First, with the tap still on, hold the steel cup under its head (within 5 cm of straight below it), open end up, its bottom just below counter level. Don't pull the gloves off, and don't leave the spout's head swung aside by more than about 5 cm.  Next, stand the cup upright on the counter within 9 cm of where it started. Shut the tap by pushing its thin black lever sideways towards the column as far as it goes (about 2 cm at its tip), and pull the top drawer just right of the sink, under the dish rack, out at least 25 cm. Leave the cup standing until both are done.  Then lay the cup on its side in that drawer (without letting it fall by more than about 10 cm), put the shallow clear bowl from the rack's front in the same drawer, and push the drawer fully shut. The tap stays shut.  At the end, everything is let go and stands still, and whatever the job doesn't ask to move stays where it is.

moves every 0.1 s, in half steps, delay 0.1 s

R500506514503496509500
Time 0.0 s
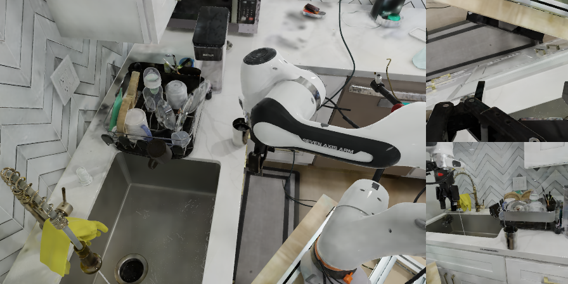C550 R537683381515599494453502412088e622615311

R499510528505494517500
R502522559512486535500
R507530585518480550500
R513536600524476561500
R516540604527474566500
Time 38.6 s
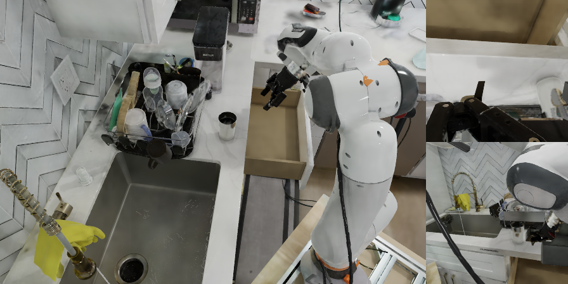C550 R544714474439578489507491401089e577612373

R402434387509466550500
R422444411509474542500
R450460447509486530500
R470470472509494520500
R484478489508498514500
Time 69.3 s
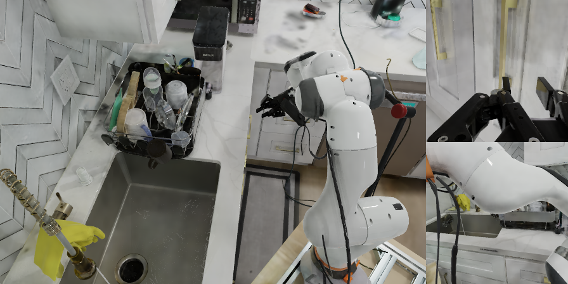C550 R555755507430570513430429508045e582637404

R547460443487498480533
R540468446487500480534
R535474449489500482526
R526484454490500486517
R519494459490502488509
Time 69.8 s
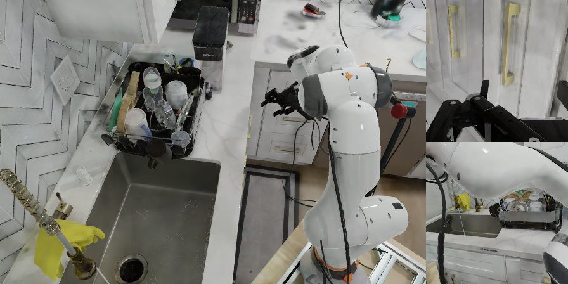C550 R561749504436576510424435508088e582632400

R514500464492502490500
R512502466491502492500
R512502468491502492500
R511500470491502492500
R509498473493502493500
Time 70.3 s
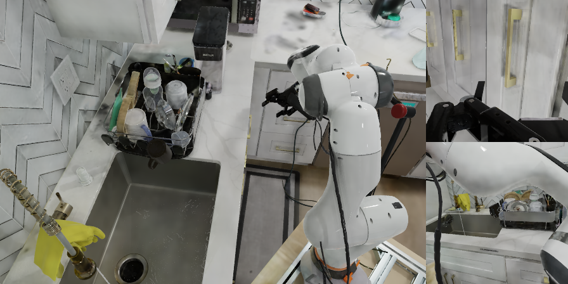C550 R562750501437577509423437510089e582631399

R505496483
R502496490
R501498496
hold
R502504502
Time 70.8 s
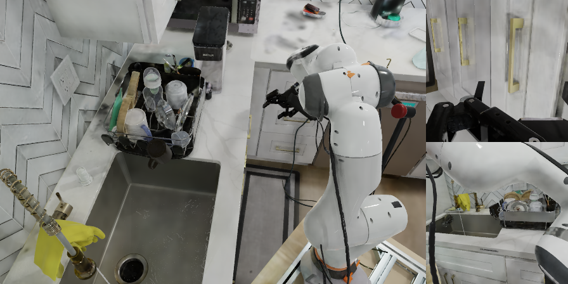C550 R563749499439579508422439511089e581629397

R501504504
R501502504
R501502504
R501502504
R501502504
R501502504
R501502504
R501502504
R499502504
R499502504
R499502504
R499502504
R499502504
R499502504
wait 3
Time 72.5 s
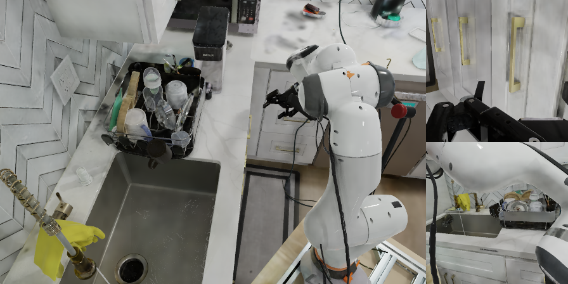C550 R563749499439579508422439511089e581629398

done
